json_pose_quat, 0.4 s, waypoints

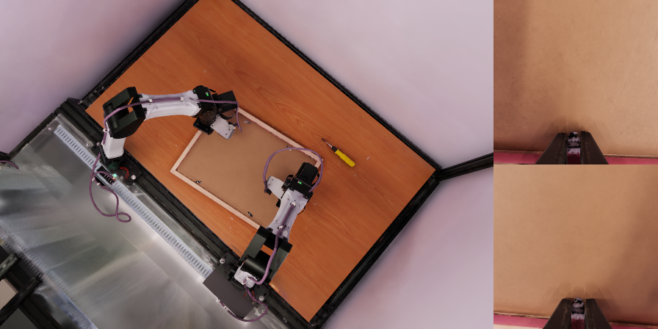R 307 -245 25, -2 0 -100, 98 20 -2, 7. L 322 143 25, -1 1 -100, -98 -21 0, 7. Camera 110 -227 1357, 14 13 -98, 67 -74 0
{"right": {"position": [0.307, -0.245, 0.025], "rotation": [0.005, -0.631, -0.776, 0.007], "gripper": 0.007}, "left": {"position": [0.322, 0.143, 0.025], "rotation": [0.004, -0.778, 0.628, 0.007], "gripper": 0.007}}

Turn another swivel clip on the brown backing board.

{"right": {"position": [0.300, -0.278, 0.076], "rotation": [0.002, -0.660, -0.752, 0.005], "gripper": 0.000}, "left": {"position": [0.325, 0.110, 0.076], "rotation": [-0.005, -0.778, 0.628, -0.006], "gripper": 0.000}}
